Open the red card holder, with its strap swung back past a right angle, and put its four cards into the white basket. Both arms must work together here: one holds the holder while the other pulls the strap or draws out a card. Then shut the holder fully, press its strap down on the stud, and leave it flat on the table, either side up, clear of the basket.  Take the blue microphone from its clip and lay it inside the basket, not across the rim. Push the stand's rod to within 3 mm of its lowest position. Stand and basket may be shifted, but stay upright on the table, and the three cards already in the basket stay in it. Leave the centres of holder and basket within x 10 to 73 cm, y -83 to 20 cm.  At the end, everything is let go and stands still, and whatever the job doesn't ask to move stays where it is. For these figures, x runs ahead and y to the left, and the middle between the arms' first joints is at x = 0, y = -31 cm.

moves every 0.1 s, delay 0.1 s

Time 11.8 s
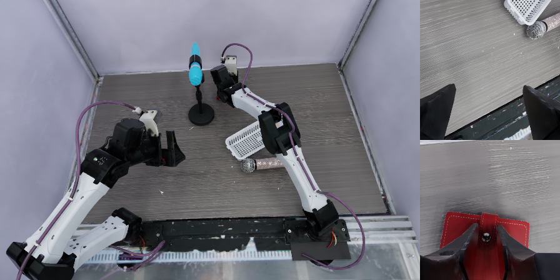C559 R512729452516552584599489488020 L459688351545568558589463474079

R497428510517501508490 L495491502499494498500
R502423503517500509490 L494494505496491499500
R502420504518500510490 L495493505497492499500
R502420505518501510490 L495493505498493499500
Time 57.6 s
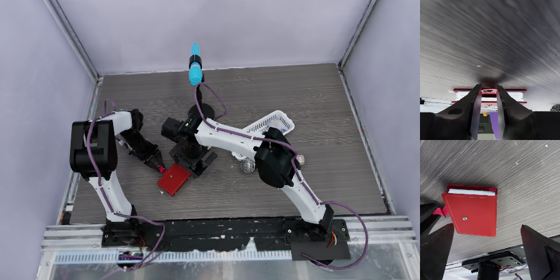C559 R467722355496600509576509436083 L438737361526594479564500577020

R509499501491500490507 L515500493500502500490
R510498498493500492505 L514500493
R509497497495500495500 L514499492
R507496497497500497500 L513499492
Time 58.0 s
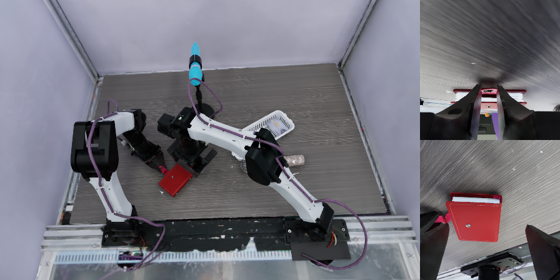C559 R468723356504600504577499436090 L441737361525594478566500575020

R503495499 L513499492
R501495501 L514499492500501500490
R499495501 L515499492
R499496501 L512499493
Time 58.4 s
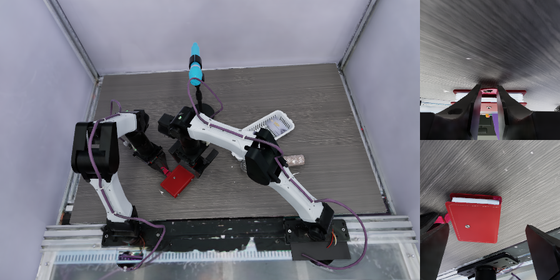C559 R469722355505600503577498436090 L443737360524595479566500575020

R499498501 L510499494
L508499495
L507498496
L507498496
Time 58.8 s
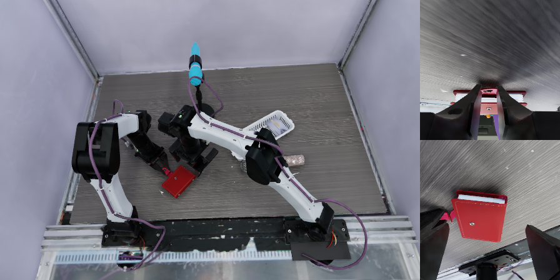C559 R469722355505600502577498436090 L444737359524595478566500575020

L506498496
L504498497
L502499499
hold
